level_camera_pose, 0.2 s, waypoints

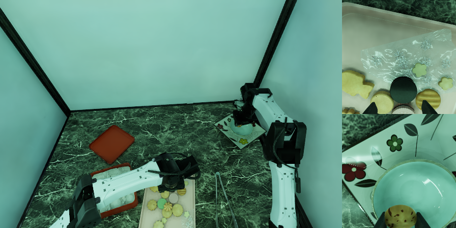R 332 735 581, -2 98 17, 99 0 12, 33. L -29 758 281, -4 97 22, 99 1 15, 54. Camera 813, -3 74 67, 100 3 0
R583684395498598517599500512033 L493689320496597522599501515054

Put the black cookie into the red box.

R585681397497598519599501514028 L493690321496597523599501515054
